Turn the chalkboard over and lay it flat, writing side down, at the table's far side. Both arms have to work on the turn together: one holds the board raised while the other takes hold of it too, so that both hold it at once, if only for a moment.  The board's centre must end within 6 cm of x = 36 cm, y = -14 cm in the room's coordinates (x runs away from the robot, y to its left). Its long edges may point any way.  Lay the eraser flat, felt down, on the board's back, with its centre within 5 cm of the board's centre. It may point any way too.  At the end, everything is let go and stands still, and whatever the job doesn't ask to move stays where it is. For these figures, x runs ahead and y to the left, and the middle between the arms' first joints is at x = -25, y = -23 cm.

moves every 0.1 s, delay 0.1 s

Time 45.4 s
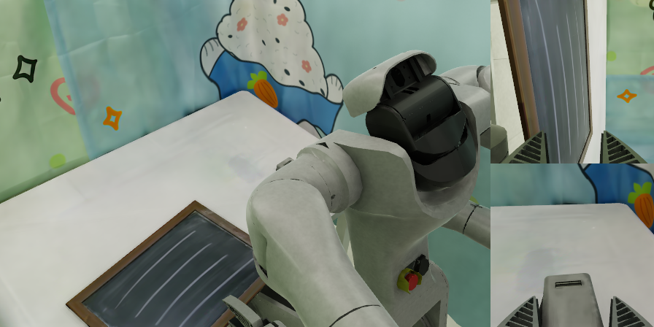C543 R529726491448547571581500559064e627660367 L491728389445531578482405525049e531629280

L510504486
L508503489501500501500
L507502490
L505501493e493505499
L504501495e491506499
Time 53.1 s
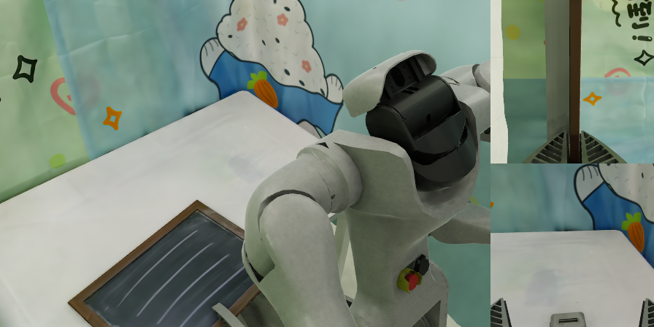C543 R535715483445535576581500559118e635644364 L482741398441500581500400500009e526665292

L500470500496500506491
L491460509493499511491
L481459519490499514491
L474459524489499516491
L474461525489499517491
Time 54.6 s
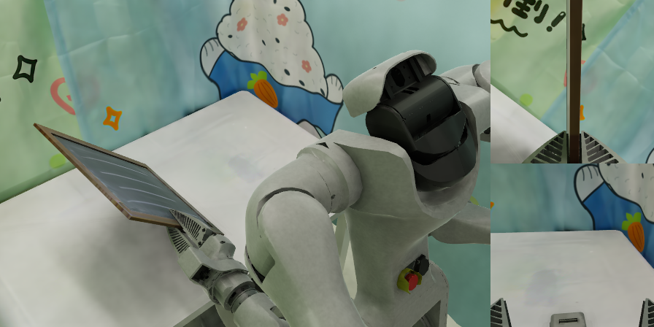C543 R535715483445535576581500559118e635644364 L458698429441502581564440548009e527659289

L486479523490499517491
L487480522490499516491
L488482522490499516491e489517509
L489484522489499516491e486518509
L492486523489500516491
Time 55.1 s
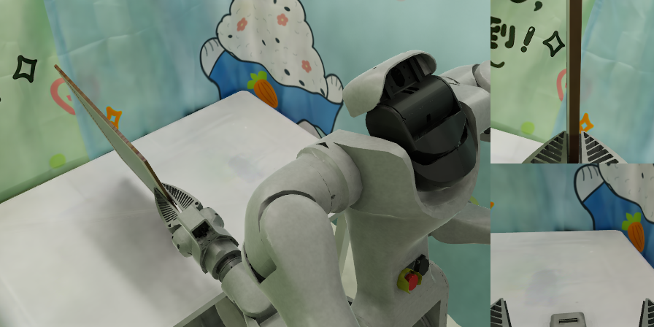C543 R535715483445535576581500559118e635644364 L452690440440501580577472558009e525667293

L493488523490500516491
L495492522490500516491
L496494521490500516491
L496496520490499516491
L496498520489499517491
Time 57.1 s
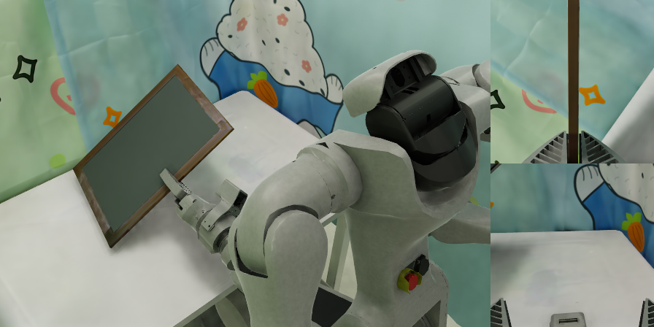C543 R535715483445535576581500559118e635644364 L451706466439501579545583534009e501690315

L500503502498500504491
L500504502498500504491
L500504501498500504491
L500501501498500504491
hold
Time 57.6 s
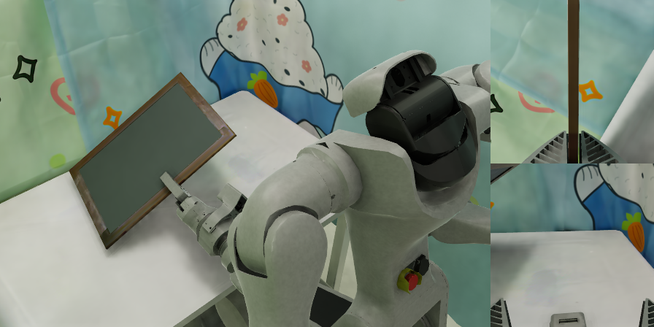C543 R535715483445535576581500559118e635644364 L451709466439501579540587529009e500690316

L500498501
hold
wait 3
R499498500500501502500e500501501
R494493501498501506500e502503502
R486487502494502511500e503507504
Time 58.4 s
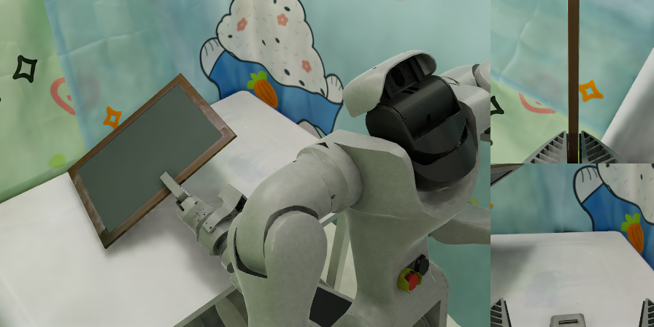C543 R535714483445534576581502558118e635645364 L451708466439501579538588529009e500690317

R478478503492503516500e504510507
R473474501489503519500e505512509
R468471497486502521500e506514510
R464468493484501523500e507515512
R462466488483500524500e507516513
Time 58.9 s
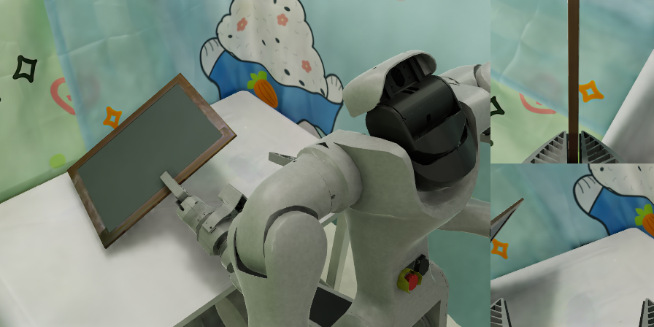C543 R523703482439531573578538550118e638649368 L451708467439500579538588529009e500690317

R461464484483498523500e507516513
R461463480483496522500e506515513
R463463476483494521500e506514513
R467466475485494518500e505513512
R473470477488494514500e504511511
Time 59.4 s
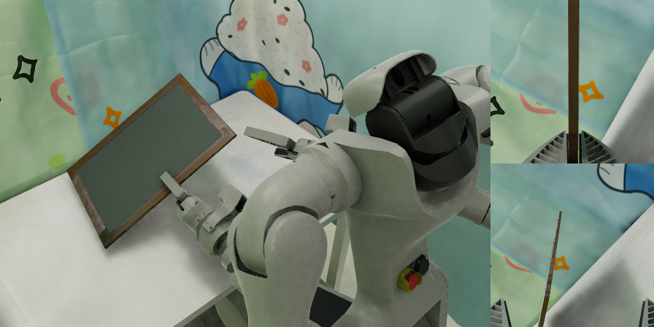C543 R505686473425526560553578533118e641655373 L451708467439500579538588529009e500690317

R480476482491494511500e503509509
R487484488494496507500e502505505
R494492494498498503500e500503502
R497497497
R498499498
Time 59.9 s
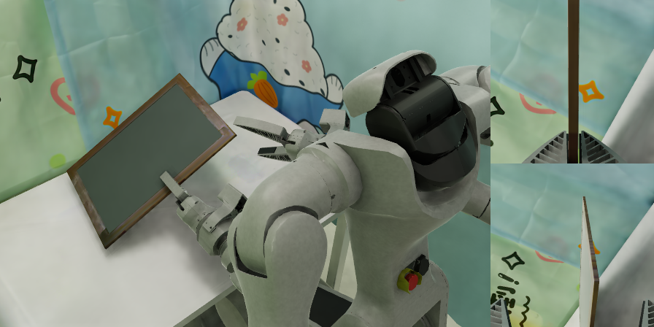C543 R499678467418522553541587526118e642658376 L451708467439500579538588529009e500690317

R498499499
R498499499
hold
hold
hold
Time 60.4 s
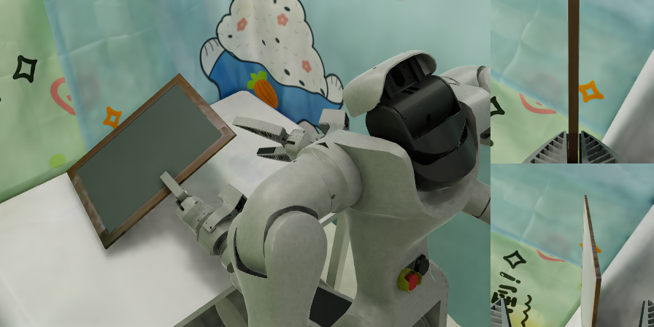C543 R498678466418522553540588526118e641659376 L451708467439500579538588529009e500690317

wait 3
R494507506500500500460
R487514512500500500460
R481520519500500499460
R477520522500500499479
R483513516501500500487
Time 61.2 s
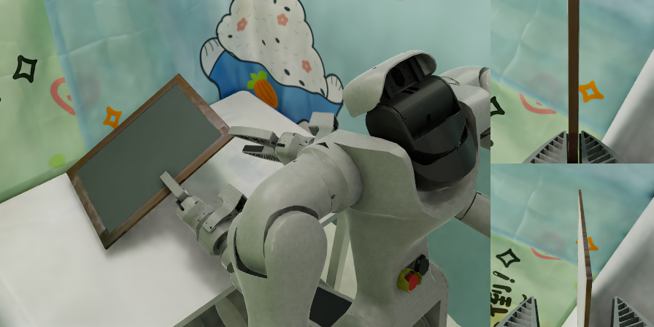C543 R492684470418523552541588525061e635667378 L451708467439500579538588529009e500690317

R483510515
R482511515
R482510516
R489506510
R491505508
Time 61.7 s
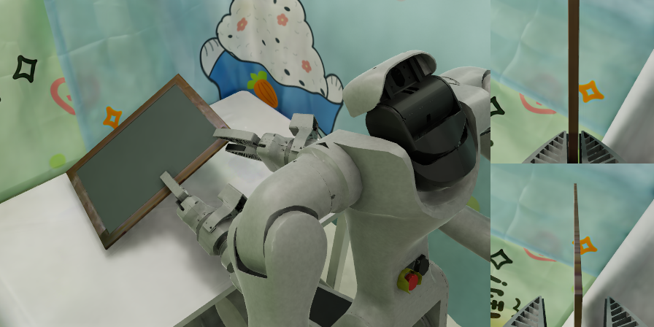C543 R484689477417522552540588526053e624679383 L451708467439500579538588529009e500690317

R490506508
R490505508
R492504507
R494504506
R495504505
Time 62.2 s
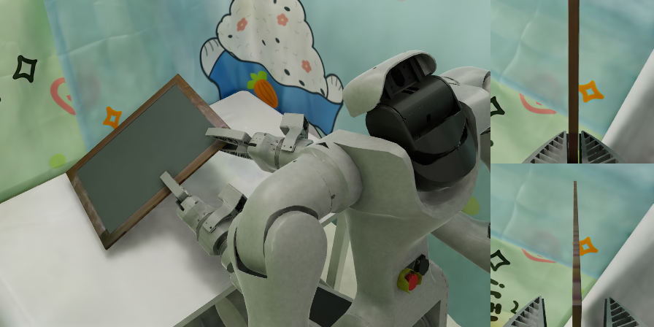C543 R479691479417522552540588526053e618683385 L451708467439500579538588529009e500690317

R496503504
R496503504
R495504504
R496504503
R498503502499500499460
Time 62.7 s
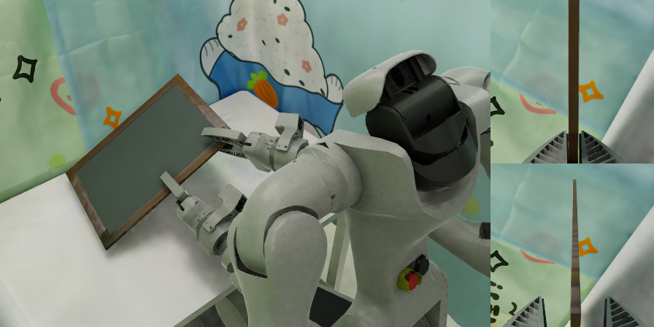C543 R477692481417522552540588526053e616685386 L451708467439500579538588529009e500690317

R500502501499500499460
R501500502500500500464
R501500502500500500490
R501500502501500500491
R501500502501500500491
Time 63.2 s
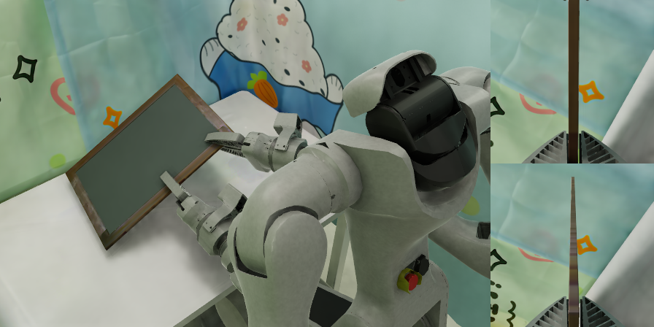C543 R476692481417523551540588526010e615686387 L451708467439500579538588529009e500690317

R501500502500500500491
hold
hold
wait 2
R501501504497501502491 L499498501497500502491
R501503506493500504491 L498496502493500504491
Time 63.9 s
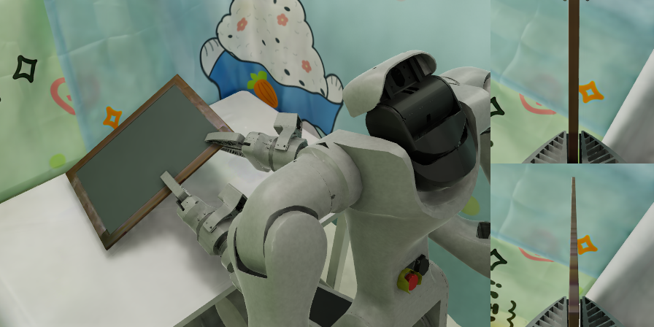C543 R476693481417523551540588525010e615686387 L451708467439501580538588528009e499690317

R501508508490500507491 L497496503490499507491
R500511509489500508491 L495498503489499508491
R500520508488500508491 L495506503488499508491
R499526508488500508491 L495512503488499508491
R499532507488499508491 L495518503488499508491
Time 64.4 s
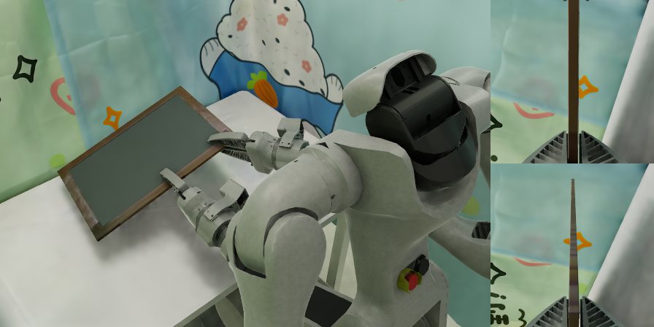C543 R477699486415522547529595509010e613687388 L450708469439507579527596512009e497692320

R499535507488499508491 L495520504488499508491
R498536506488499508491 L495521504488499508491
R497536506488500508491 L494521503488499508491
R497530504490500507491 L495517503490499506491
R498524503492500506491 L496514502492499505491
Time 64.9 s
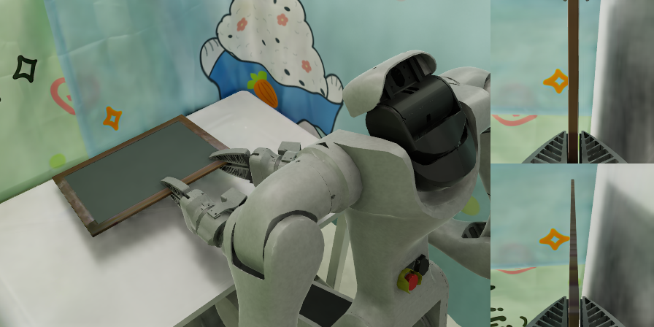C543 R477716489411519542516598489010e610690391 L449718471437515576513599492009e494694326

R498512502495499503540 L496507501496499503491
R498504500498499501540 L497503500e496501505
R498499499500499501532 L498500499
R498500497500499500509 L498500499
R499500497 L498501499
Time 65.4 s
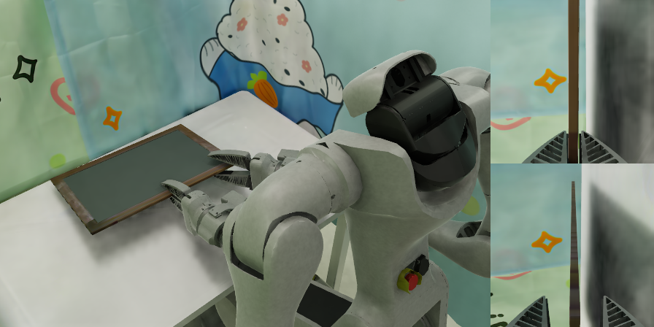C543 R476721491411518541512598483047e609691393 L449721471436517575510599486009e493695329

R499499497 L498501499
R499500497
R499500498
R509498494
R519496489
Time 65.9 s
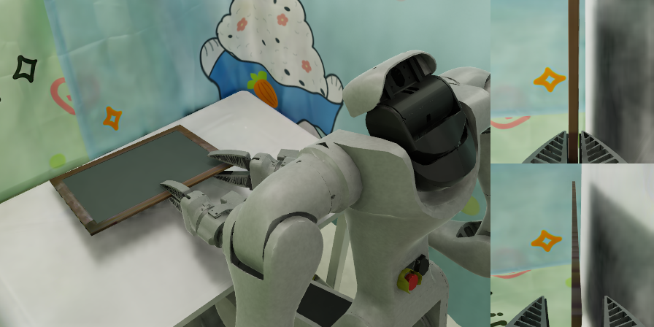C543 R476720490410518541512598483049e610691393 L449721471436517575510599486009e493695329

R529497486 L500501500
R530498485 L500503500
R527499486 L500503500
R516500491
R513500493 L500503500
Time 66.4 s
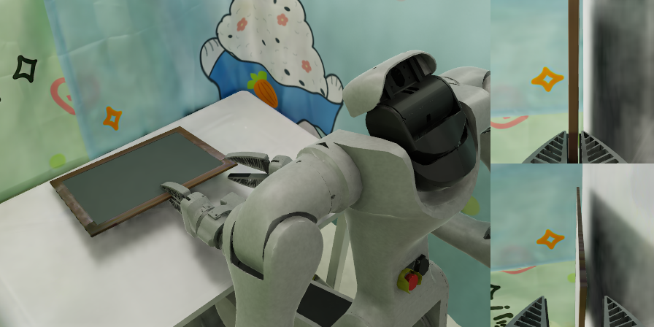C543 R488718485410518541512598484049e619685388 L448722471436517575510599486009e493695329

R514497493 L500505500
R514497493 L501506501
R512498494 L501505501
R509499495 L502504501
R506500497 L502502502
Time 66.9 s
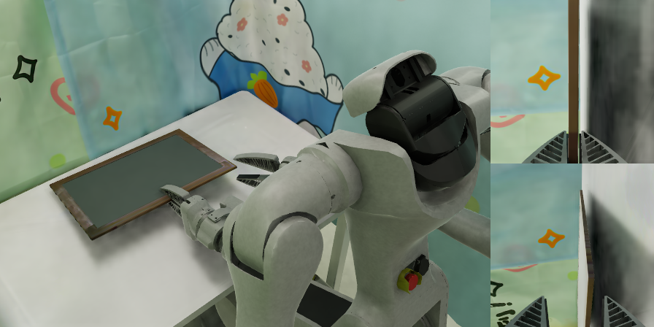C543 R493716482410518541512598484049e624681385 L448724471435517574510599486009e493695329

R505500498 L502503502
R505498498 L502504502
R505497498 L502504501
R505497498 L502504501
R506498497 L502505502
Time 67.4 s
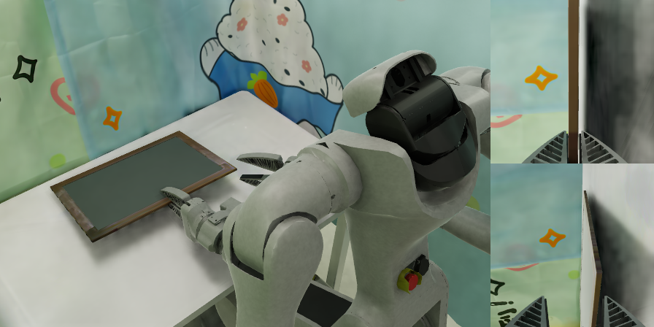C543 R495715481410518541512598484049e625679384 L448726471435517574510599486009e493696329

R505499498 L502504502
R503500499 L502501502
L502500501
hold
hold
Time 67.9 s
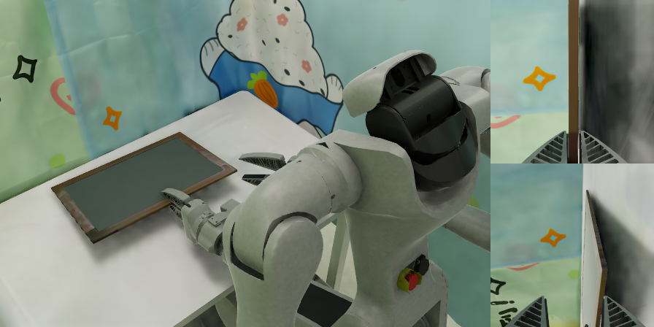C543 R496714481410518541512598483049e627678383 L448727471435517575510599486009e493696330

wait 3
R510498499504502497500 L499500501497500498540
R520496498508503493500 L498500503495500497540
R530498498511504490500 L497498503494500496540
R534500497513505488500 L497499502494500496540
R536504497514505486500 L497498503494500496540
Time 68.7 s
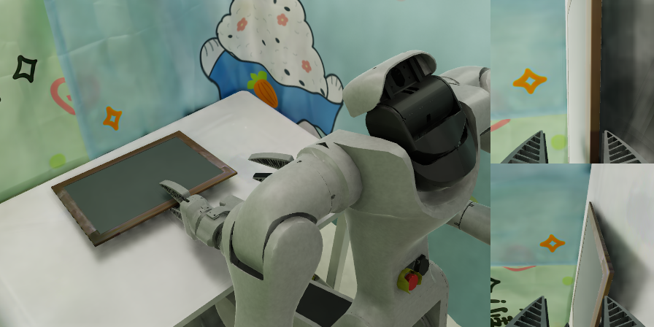C543 R505713480414521546522597496049e630671378 L448728472437525574514597480059e492696331

R534504496513504487500 L497499503494500496535
R533504496513503487500 L497497503494501496518
R532505496513503486500 L497498504494501496507
R530506496512502486500 L502497497496501498500
R529506497512502486500 L507498490499502500500
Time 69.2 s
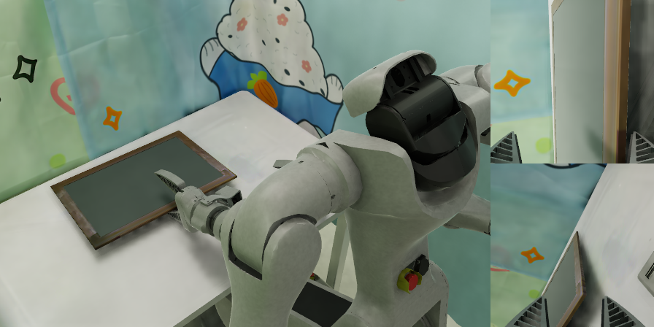C543 R521715478422529556545587518049e636655370 L447727473440536571521593470101e489696332

R527506497513501486500 L512501482
R526506497513500486500 L515504479499502500500
R524507497512499485500 L516503477
R522507496512499485500 L516502475499502500500
R519507497512498485540 L517502474
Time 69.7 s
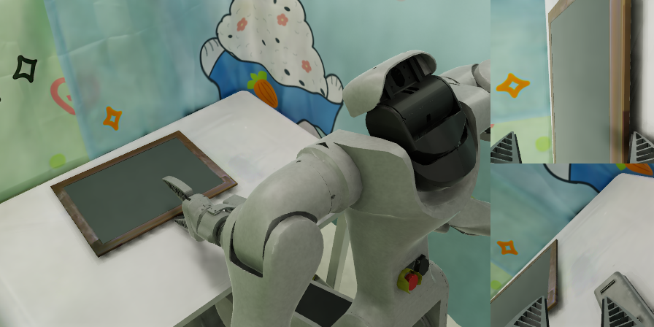C543 R534718477430534563565566537049e638644366 L453727465442536573519593469101e489692324

R517508497512498486540 L518504472499502499500
R514507498512497486540 L516495471
R512507498512496486536 L513487470
R507505499511495488526 L506481474
R504504499509495490511 L502483479
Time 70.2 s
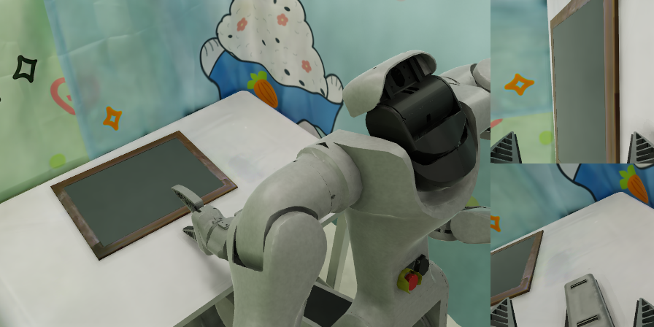C543 R541722476435537566576538553113e639640365 L460722453444536574519593469101e490686313

R502502500508496492500 L499485483
R501500501506498495500 L499491488
R500500501505498496500 L498494490
R499499501505497496500 L497494492
R499499501505497496500 L497494493
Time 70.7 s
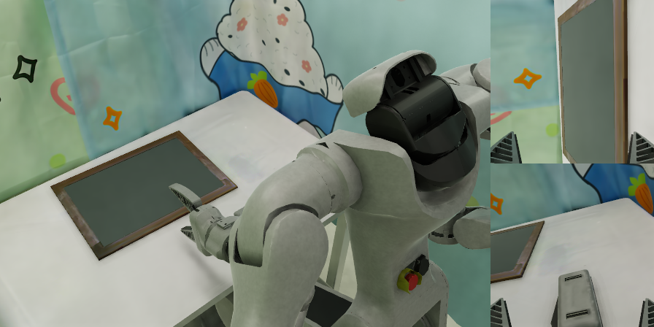C543 R542724476436538566576523560118e640640366 L460714448444536574519593469101e488681308

R499499502505498496500 L497495494
R499499502504499497500 L497496494
R498499502504499498500 L498497494
R498499501503498498500 L498498495
R497497501503499499500e504502504 L498499496
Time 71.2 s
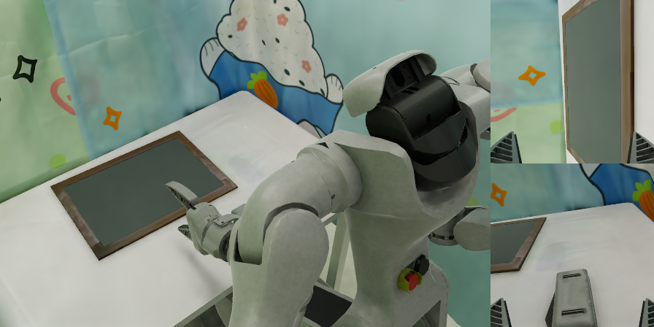C543 R542725476436538567575515564118e641640367 L459711446444536574519593469101e486679306

R498499501507496494500 L499501497
R497502500511493489500 L500502497
R497501500508496493500 L500502497
R499501501503499498500 L499503498
R498499501 L499503498
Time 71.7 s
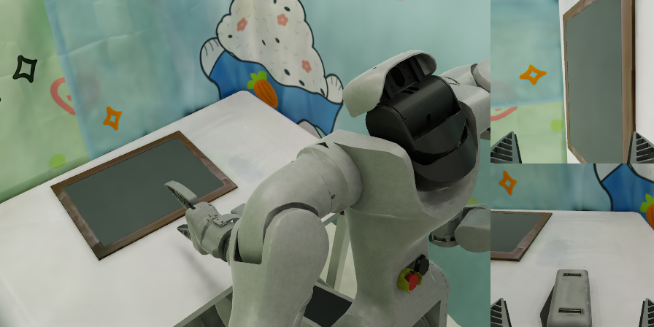C543 R542726476436538567572500569118e643641368 L458711445444536574519593469101e486678306

R497497501 L500502498
R497497501
R498497501
R498498500
hold
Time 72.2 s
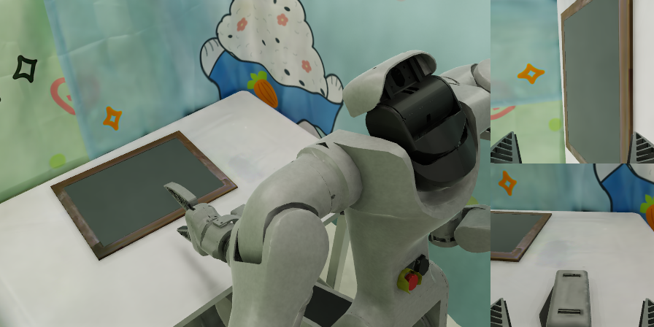C543 R542726476436538567572500569118e642642368 L458711445444537574519593468101e486678305

hold
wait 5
R493506507
R487512514500501500500
R483518519
R483517519500502500500
